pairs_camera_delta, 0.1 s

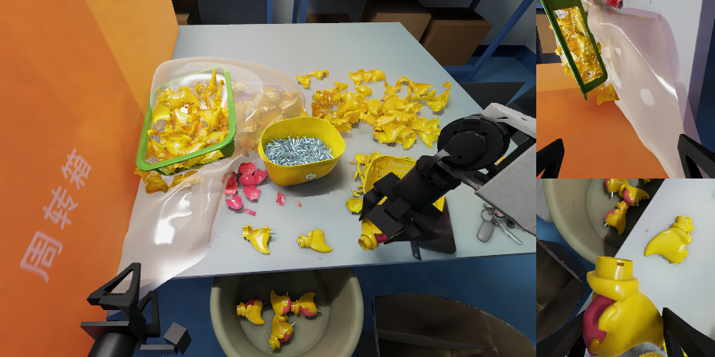R 204 92 447, -28 68 67, -61 -67 42, 55. L -224 189 425, 0 -59 81, 0 81 59, 89. Camera 537, 1 -58 -82

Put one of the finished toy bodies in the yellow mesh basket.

R: position x=+18 y=-22 z=+10 rotation rx=+0.7 ry=+0.0 rz=+0.5 grip=-11
